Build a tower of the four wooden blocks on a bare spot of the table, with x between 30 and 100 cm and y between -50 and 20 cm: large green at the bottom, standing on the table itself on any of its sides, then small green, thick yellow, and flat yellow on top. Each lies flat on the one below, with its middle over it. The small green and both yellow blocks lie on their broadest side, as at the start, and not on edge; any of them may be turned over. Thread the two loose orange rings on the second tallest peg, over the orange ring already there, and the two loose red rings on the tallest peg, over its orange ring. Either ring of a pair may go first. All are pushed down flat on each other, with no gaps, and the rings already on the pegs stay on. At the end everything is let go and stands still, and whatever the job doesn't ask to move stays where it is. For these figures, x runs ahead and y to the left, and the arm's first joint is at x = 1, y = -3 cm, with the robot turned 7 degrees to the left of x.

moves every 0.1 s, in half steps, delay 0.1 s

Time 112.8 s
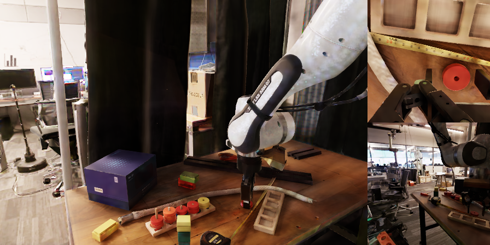C515 R549616422503600500462501408055e589478340

R488500495500502508500
R488500493500502506500
R490500494500502506500
R490500494
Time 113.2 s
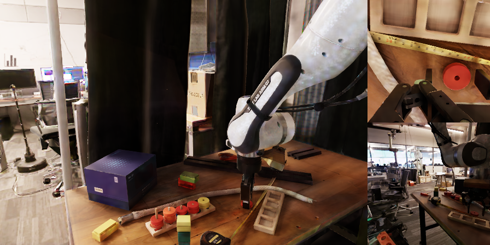C515 R549616422502600500461501408055e589478340

R494500494
R498502494
R502500496
R504500498
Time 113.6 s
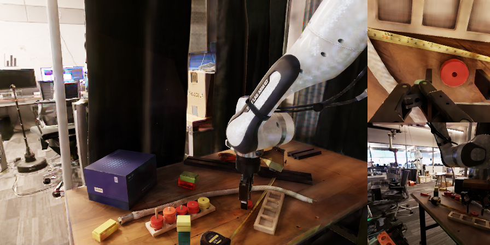C515 R547616422501600500461500408055e589478340

R504498498
hold
hold
hold
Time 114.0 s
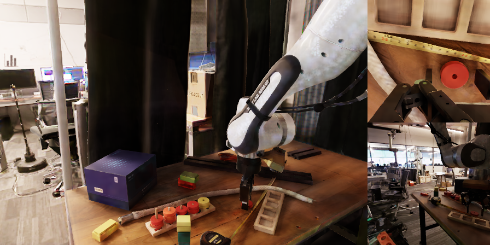C515 R548617422501600500461500408055e589478340

R500496498
hold
hold
hold
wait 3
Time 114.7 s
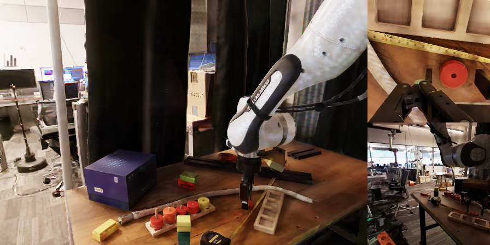C515 R548616422500600500461500408055e589478340

hold
hold
R500500502500500500460
R500500502500500500460
R500500502500500500460
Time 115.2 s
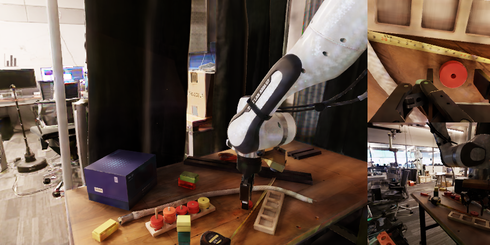C515 R548616422500600500461500408048e589478340

R500500502500500500460
R500500502500500500465
R500500500500500500465
R500500500500500500465
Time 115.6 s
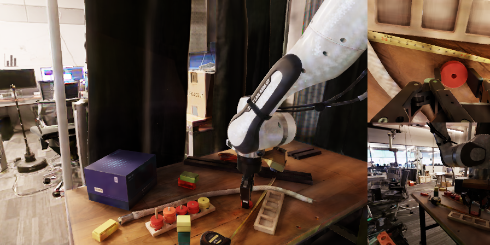C515 R548616422500600500461500408035e589478340

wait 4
R500482500
R500466500
R488432497500510500490
R480406491498520498490
R447400479498546498490
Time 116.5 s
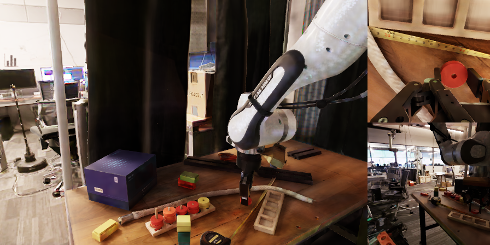C515 R547610422499600501458500409035e591477337

R415406470498568496490
R396434463498582496490
R390460462496590494490
R396482467496592492490
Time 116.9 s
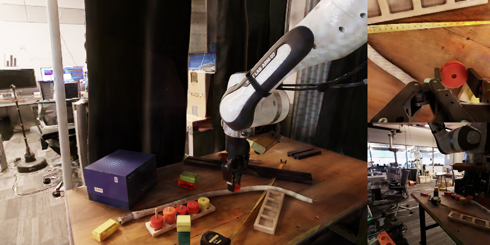C515 R535598418497600501433498426035e593474332

R403492475496594492490
R405498481496594492490
R405502485496596492490
R403502485497596490490
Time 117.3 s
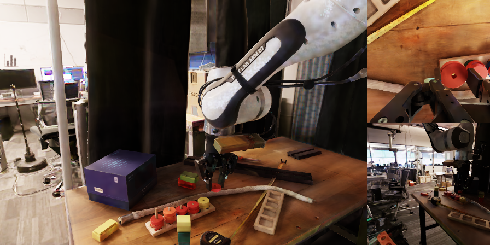C515 R519595412496600501407496464035e590475331

R399502485497596490490
R393502483497596490490
R389502482497596490490
R387504482497588490490
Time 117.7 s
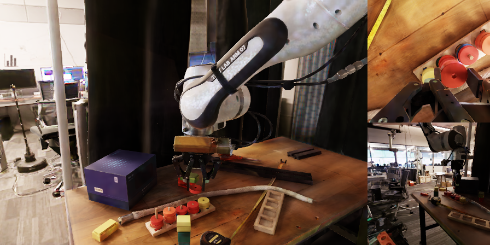C515 R502593407496600500402496517035e583477332

R387508482499580490490
R399514485499564490490
R412518490499552490490
R436526495499534490490
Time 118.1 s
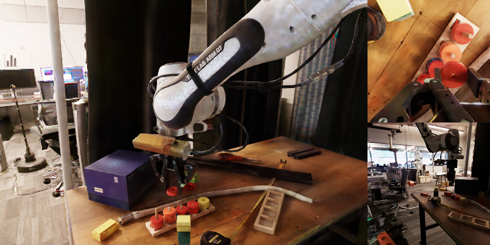C515 R489592403496600500411496546035e577480333

R454530502499522490490
R474526505499514490490
R486520505498508492490
R492514504498506492490
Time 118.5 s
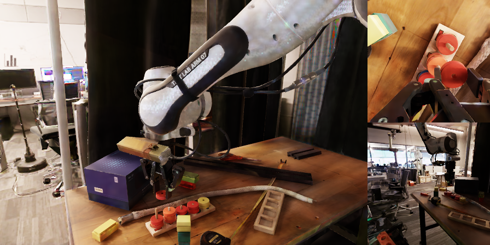C515 R482595403497600500417497555035e572483334

R494512502498506492490
R496510500498506492490
R496512500498504492490
R496512502500502494490
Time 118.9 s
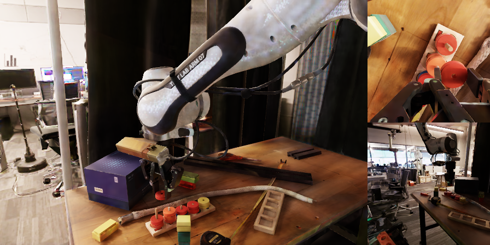C515 R482595403498600500417498556035e571483334

R496510504
R498506504
R502500504
R504498504
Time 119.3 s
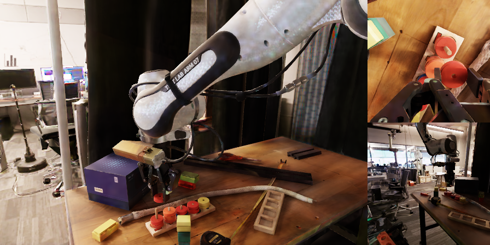C515 R481596403500600499418500557035e569485335

R506496502
R504496500
R504498498
R502498498
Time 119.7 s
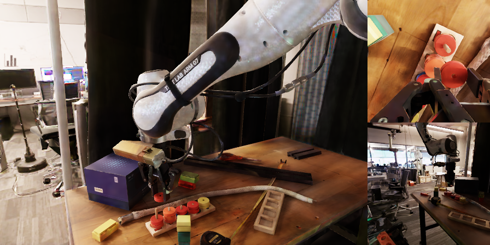C515 R481596403500600500418500557035e569485335

R502498498
R502498498
R502498498
R502498498
R502498498
R502498498
R502498498
R502498498
R502498498
R502498498
R504500496
R504500496
R504502496
hold
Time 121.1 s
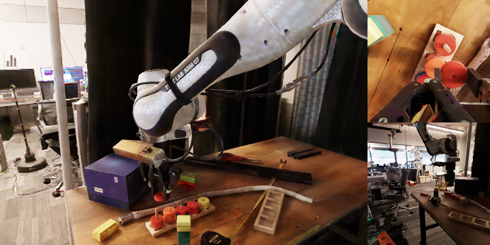C515 R481596403500600500418500557035e569484335

hold
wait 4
R496502496
R493504490
R491508484
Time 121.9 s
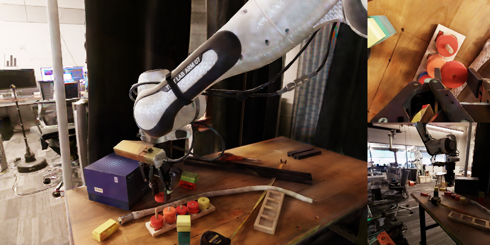C515 R482596403500600500418500557035e569484335

R491508482
R489510481
R489510481
R489510481
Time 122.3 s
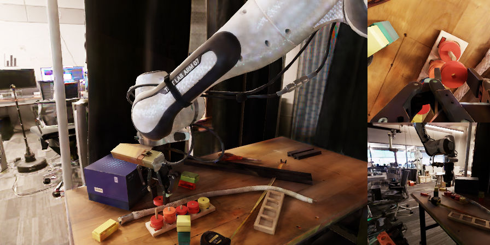C515 R481597399501600499417501555035e569484334

R489512481
R489514487
R490516492
R492512498
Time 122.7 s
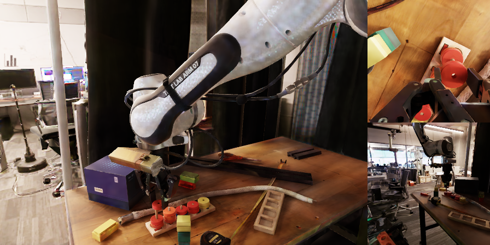C515 R480599397501600499417501555035e568484333

R492510500
R492506502
R490506501
R490504501
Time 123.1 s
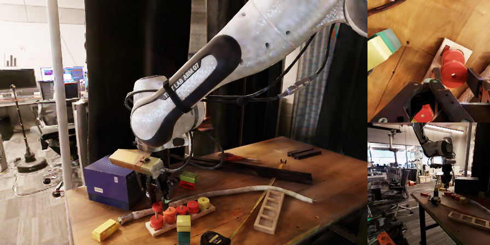C515 R480599397501600499417501555035e568484333

R490504501
R492506502
R494506502
R496506502
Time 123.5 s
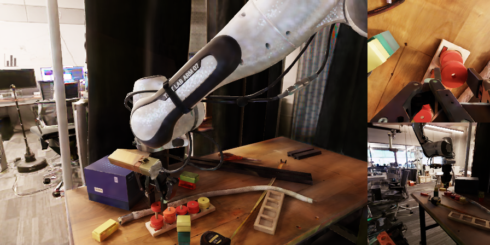C515 R479600397500600500418500557035e568484333

R498506504
R498506506
R498506506
R498506504
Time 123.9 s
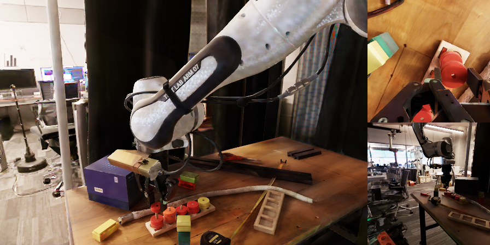C515 R479600397500600500418500557035e568484333

R496504504
R494502502
R494504504
R494504504
R494504504
R494504504
R492504504
R494504504
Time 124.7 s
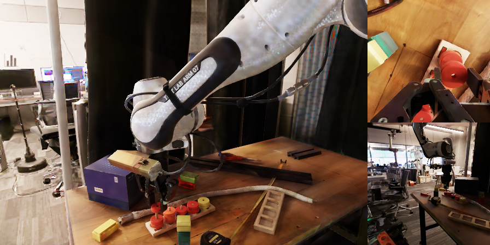C515 R479600397500600500418500557035e568485334

R494504504
R496506502
R498504502
R498500502
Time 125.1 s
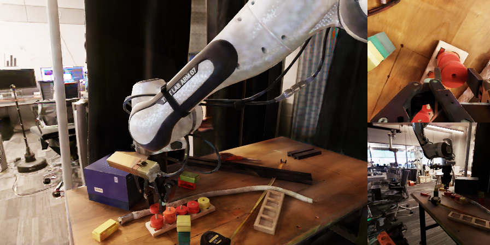C515 R478602397500600500418500557035e567485334

R498496502
R500494502
R500494500
R502498498
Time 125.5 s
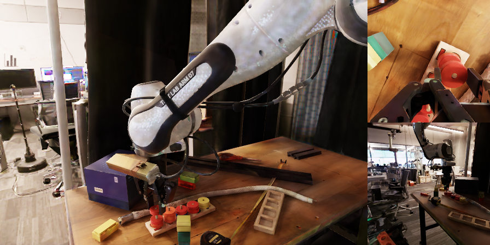C515 R478603398501600500418500557035e566486335

R502500498
R502506498
R504508496
R504510496
R504510496
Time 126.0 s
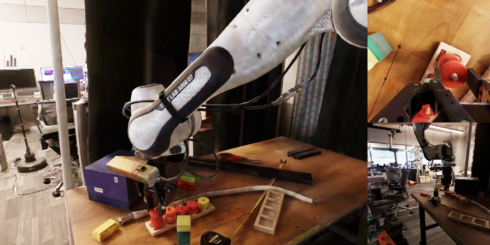C515 R478605398501600500418500557035e565487335

R504510494
R506510494
R506506494
R506504492
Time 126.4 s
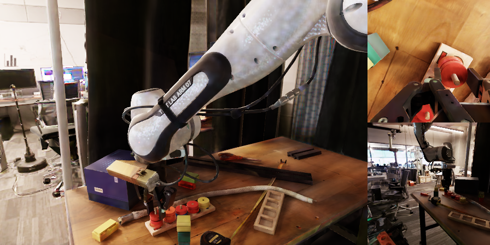C515 R478607398501600500418501557035e564488335

R506500492
R506500492
R506500492
R506500492
R506500492
R506500492
R506500492
R506500492
R506500492
R506500492
R506500492498502502515
R506500492498502502515
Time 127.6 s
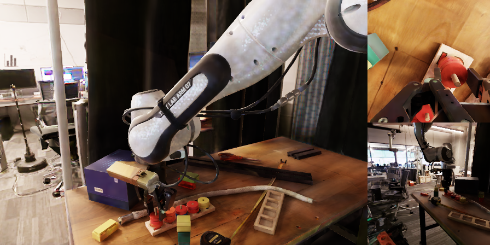C515 R478608398501600500418500557035e564488336

R506500492498502502515
R506498492498502502510
R504494492
R502490494
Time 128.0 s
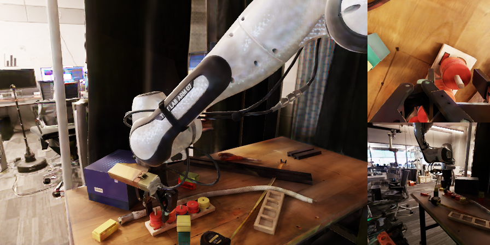C515 R479609398501600500418500557050e564488336

R500488494
R502488496
R502490496
R504494496
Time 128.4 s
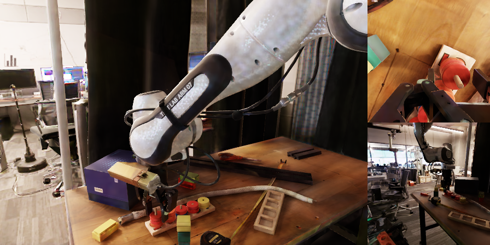C515 R478608397500600500418500557050e564488335

R504498496
hold
hold
hold
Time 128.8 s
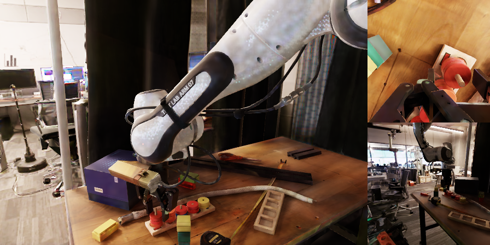C515 R479608397499600500418500558050e565487335

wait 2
R500486500
R500470500
R500442502
R504418504
R513410521
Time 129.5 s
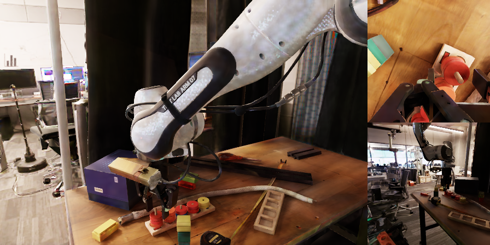C515 R479603397499600499418499558050e567485334

R522412535
R532436550
R537460558
R531482552
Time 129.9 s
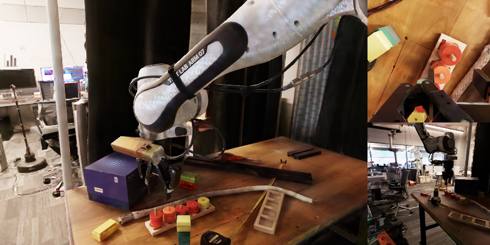C515 R481592400498600499419499558050e572482333

R524494543
R513498529
R505498520
R501498514
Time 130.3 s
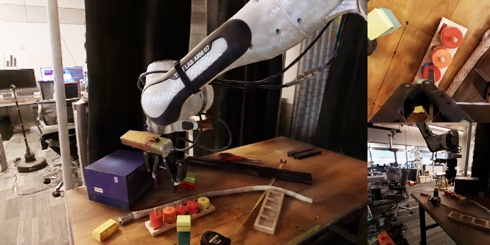C515 R485591405498600499419499558050e573482334

R499498514
R499498514
R499498514
R499500514
R497502512
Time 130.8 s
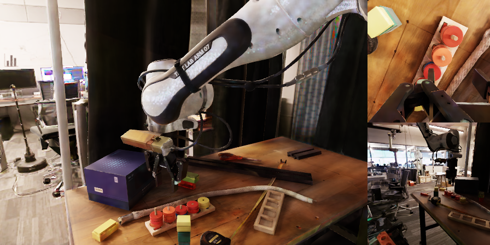C515 R486590405499600499418500558050e573482334

R496506508
R496506504
R496506502
hold
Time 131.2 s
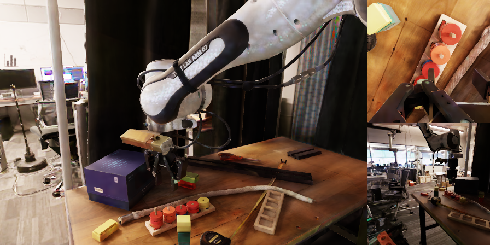C515 R485590406499600499418500557050e572482334

hold
R504498502
R504496502
R504498500
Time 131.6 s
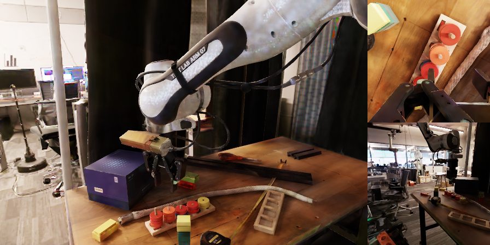C515 R485591406500600499418500557050e572483335

hold
hold
hold
R502498496
R502498496
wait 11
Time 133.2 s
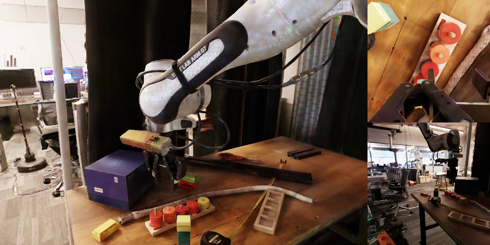C515 R485590406500600500418500557050e572483334

hold
hold
hold
hold
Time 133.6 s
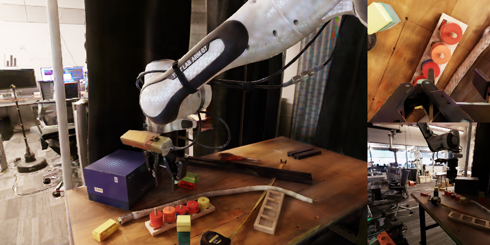C515 R485590406500600499418500557050e572482334

done
